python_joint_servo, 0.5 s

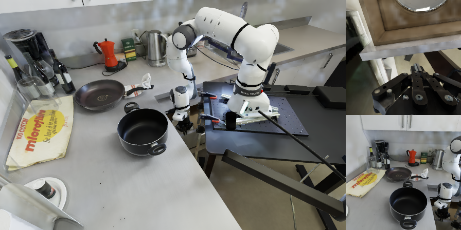R joints -26 78 -1 -105 -136 190 -1, 281 -50 223, -12 17 -98, -93 -37 5, 0. Camera 303 745 1136, 6 -73 -68, -100 -8 0
arm.servo_j([-0.461, 1.355, -0.014, -1.836, -2.377, 3.313, -0.024])
arm.gripper.move(0.000)

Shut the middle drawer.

arm.servo_j([-0.478, 1.470, -0.025, -1.692, -2.360, 3.271, -0.043])
